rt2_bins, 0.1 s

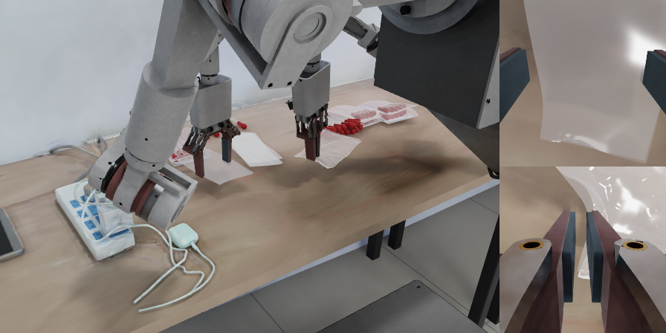R 339 17 68, 3 -12 -99, 33 -94 12, 7. L 430 207 44, 0 0 -100, 22 -98 0, 66. Camera -372 612 569, 74 -45 -50, -53 -85 -1

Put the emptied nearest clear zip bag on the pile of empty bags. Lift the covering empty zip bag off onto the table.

0 134 132 129 130 128 148 255 128 128 128 128 128 128 60
